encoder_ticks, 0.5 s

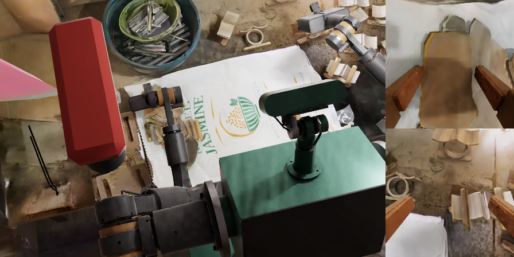R joints 165 -82 50 73 15 -72 -150, 656 -330 163, 62 8 -78, 12 -99 0, 72. L joints -127 -127 94 -92 38 78 -4, 532 272 50, 42 2 -91, 4 -100 0, 50. Camera -146 279 1524, 34 -8 -94, -23 -97 0
3924,1110,2621,2878,2219,1227,339,72,605,607,3118,996,2485,2935,2006,50

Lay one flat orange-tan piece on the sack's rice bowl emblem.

3924,1110,2621,2878,2219,1227,339,72,605,564,3154,937,2524,2995,2025,43
